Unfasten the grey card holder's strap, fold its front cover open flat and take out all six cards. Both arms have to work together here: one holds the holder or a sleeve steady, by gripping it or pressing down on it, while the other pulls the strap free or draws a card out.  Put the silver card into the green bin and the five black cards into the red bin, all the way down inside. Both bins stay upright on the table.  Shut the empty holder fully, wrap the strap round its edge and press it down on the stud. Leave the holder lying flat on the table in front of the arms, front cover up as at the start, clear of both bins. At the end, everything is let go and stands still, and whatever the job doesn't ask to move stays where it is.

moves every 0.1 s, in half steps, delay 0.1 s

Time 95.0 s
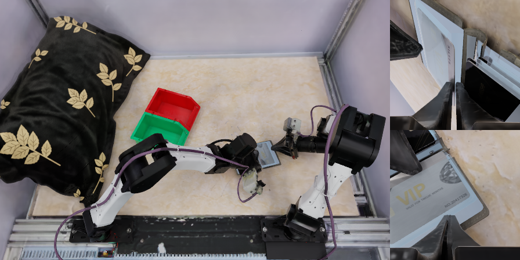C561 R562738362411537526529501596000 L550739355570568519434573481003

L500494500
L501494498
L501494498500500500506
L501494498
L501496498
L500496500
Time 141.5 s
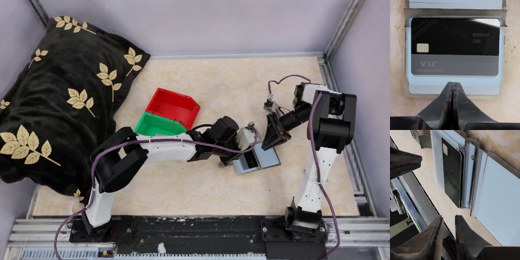C561 R552729359420556477554583515012 L533733351570569519527498404000

L513494509505494491500
L511492509507494492500
L511494509507494492500
L511494509507494492500
L509494505506496494500
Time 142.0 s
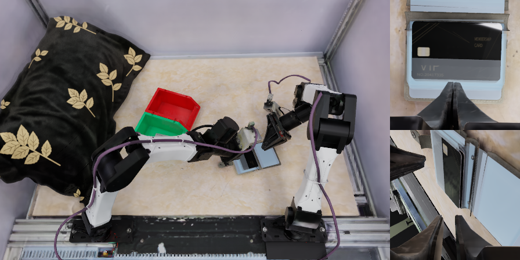C561 R552729359420556477554583515012 L534733351571567521529499404000

L507496504503496495500
L504496505
hold
hold
hold
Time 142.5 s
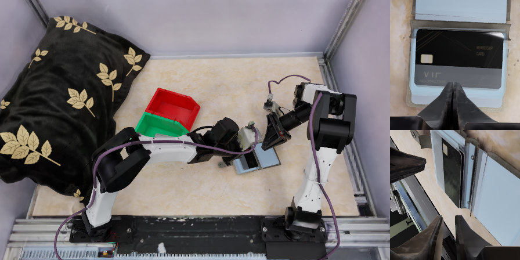C561 R552729359420556477554583515012 L535732352572565523530500405000

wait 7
R492508498 L497506496
R484516496499500502500 L497512494
R485516498 L497512494
R479518500 L500512496
R477520504500502504500 L505510498
R477520501500504504500 L507512499
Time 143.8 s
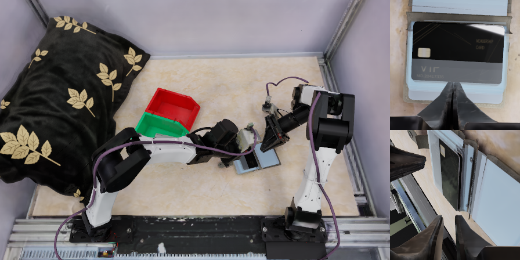C561 R550732357421556476554583515012 L534734351572566522530499405000

R482516504499504506500 L505510498
R481516505499504506500 L504512497
R480514507499504506500 L501510498
R477518504499504506500 L497514496
R474518502496504507500 L496518495
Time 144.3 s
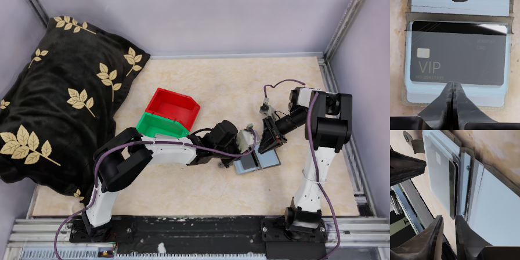C561 R549734357420555477553583516012 L534735351573565523530500405000

R478516502497504505500 L494518494
R484510505497504505500 L491518495
R488508505497504505500 L491518495
R490504506497504505500 L492518493499502506500
R490504506497504505500 L492518493499502506500
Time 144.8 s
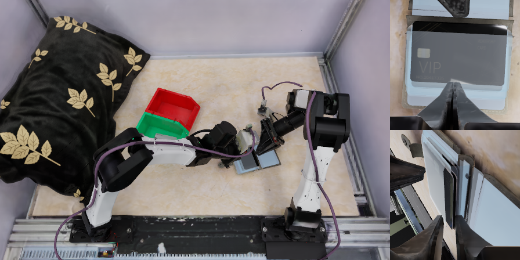C561 R547735356420555476553584516012 L534735352574563524530500405000

R490504506497504505500 L492518493499502506500
R490504506 L490518492497502505500
R493502505 L492516493497502505500
R495500504 L491516495497502505500
L491516495497502505500
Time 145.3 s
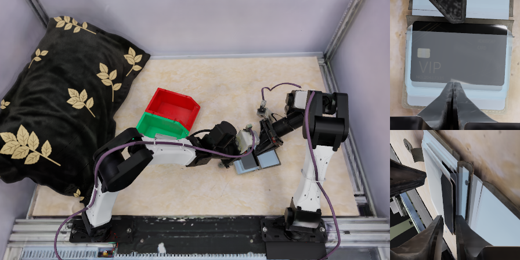C561 R546736357418553477551585513012 L534735352574563524530500405000

L492516493497502505500
L492516493497502505500
L491516495
L491514495
L491514495
L491514495
